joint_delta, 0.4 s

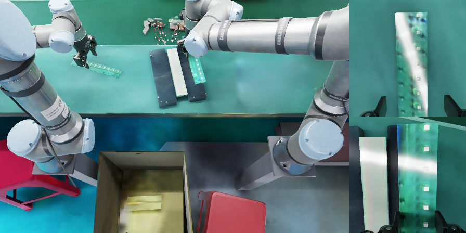R joints -34 -107 -104 -60 90 44, 422 -84 120, 0 -1 -100, 20 -98 1, 47. L joints -83 -98 -128 -44 90 -65, 446 395 46, 0 0 -100, 95 -32 0, 76. Camera -240 -29 909, 42 2 -91, 1 -100 -2

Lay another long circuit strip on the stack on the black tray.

R502498502500500504460 L501496500501501501501
